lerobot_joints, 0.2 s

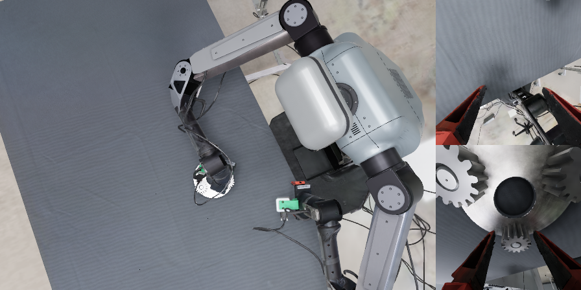R joints 15 166 -73 -21 -83 140, 319 5 29, -13 14 -98, -73 -68 -1, 59. L joints 4 131 -18 54 88 -85, 146 148 75, 7 -35 -93, -34 -89 31, 90. Camera 449 189 1406, -11 -22 -97, -91 42 1
{"right_j1.pos": 14.6, "right_j2.pos": 166.1, "right_j3.pos": -72.9, "right_j4.pos": -20.9, "right_j5.pos": -83.4, "right_j6.pos": 140.2, "right_grip.pos": 65, "left_j1.pos": 4.3, "left_j2.pos": 130.8, "left_j3.pos": -18.3, "left_j4.pos": 54.0, "left_j5.pos": 87.5, "left_j6.pos": -85.1, "left_grip.pos": 99}

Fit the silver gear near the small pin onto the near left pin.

{"right_j1.pos": 14.6, "right_j2.pos": 166.2, "right_j3.pos": -72.9, "right_j4.pos": -20.5, "right_j5.pos": -83.5, "right_j6.pos": 140.1, "right_grip.pos": 69, "left_j1.pos": 4.3, "left_j2.pos": 130.8, "left_j3.pos": -18.3, "left_j4.pos": 54.0, "left_j5.pos": 87.5, "left_j6.pos": -85.1, "left_grip.pos": 99}
